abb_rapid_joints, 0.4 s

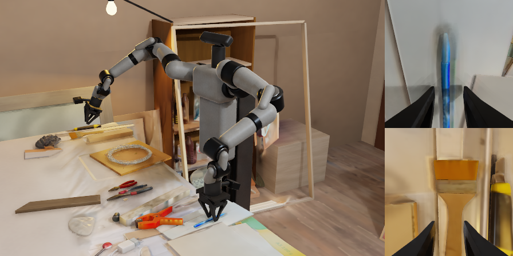R joints -15 107 -31 -98 91 31 -7, 395 -586 83, 40 -16 -90, -17 -98 9, 29. L joints -40 76 -46 -91 -88 -68 -12, 392 426 28, -1 1 -100, -4 100 1, 31. Torso joints 704. Base. Camera 1194 1408 805, -55 -76 -34, -81 59 0
T_ROB_R: MoveAbsJ [-15.3,107.4,-30.5,-98.3,90.7,31.0,-7.2], vmax, fine, tool0;
T_ROB_R: g_MoveTo 29.4;
T_ROB_L: MoveAbsJ [-40.3,76.3,-46.1,-91.3,-87.8,-67.8,-12.1], vmax, fine, tool0;
T_ROB_L: g_MoveTo 30.8;
Set_torso [703.7];
Set_base [0.0,0.0,0.0];

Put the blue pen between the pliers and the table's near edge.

T_ROB_R: g_MoveTo 29.2;
T_ROB_L: MoveAbsJ [-40.2,75.8,-45.9,-90.9,-88.6,-67.8,-11.4], vmax, fine, tool0;
T_ROB_L: g_MoveTo 0.0;
